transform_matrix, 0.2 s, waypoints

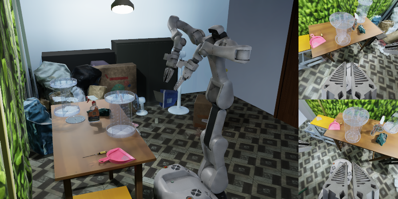R 219 -123 359, 40 13 -91, 31 -95 0, 18. L 234 87 358, 43 -29 -85, -44 -89 8, 18. Base. Camera 1084 1789 957, -33 -88 -34, -94 35 0
right matrix: 0.862 0.309 0.401 0.219 0.281 -0.951 0.128 -0.123 0.421 0.003 -0.907 0.359; gripper: 0.018
left matrix: 0.788 -0.440 0.432 0.234 -0.342 -0.895 -0.288 0.087 0.513 0.079 -0.855 0.358; gripper: 0.018
base: 0.000 0.000 0.000

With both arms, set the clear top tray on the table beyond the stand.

right matrix: 0.862 0.309 0.402 0.219 0.282 -0.951 0.128 -0.123 0.422 0.003 -0.907 0.359
left matrix: 0.788 -0.440 0.430 0.233 -0.342 -0.894 -0.289 0.087 0.512 0.080 -0.855 0.358; gripper: 0.017
base: 0.010 -0.002 0.001
